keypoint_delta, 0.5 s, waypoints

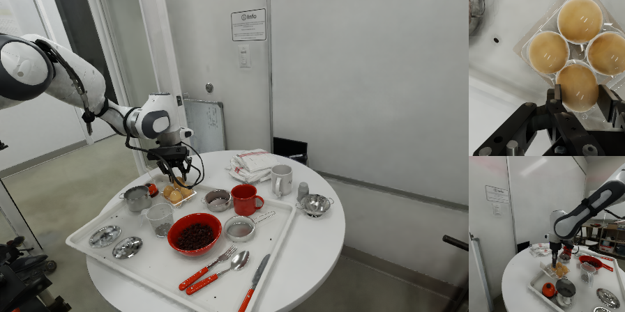R -270 520 848, -1 100 1, -100 -1 1, 39. Camera 598, -4 46 89, 100 9 0

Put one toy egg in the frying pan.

R537414459463499500540500499
